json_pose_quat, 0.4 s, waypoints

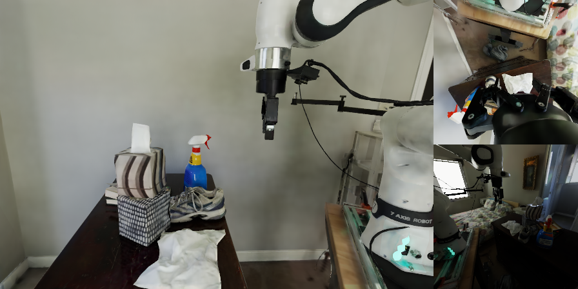R 357 73 340, -5 0 -100, -22 98 1, 88. Camera 289 673 460, 32 -91 -25, -94 -35 6
{"arm": {"position": [0.357, 0.073, 0.340], "rotation": [0.025, 0.111, -0.993, -0.003], "gripper": 0.088}}

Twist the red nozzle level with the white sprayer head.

{"arm": {"position": [0.395, 0.038, 0.339], "rotation": [0.006, 0.158, -0.987, 0.033], "gripper": 0.048}}
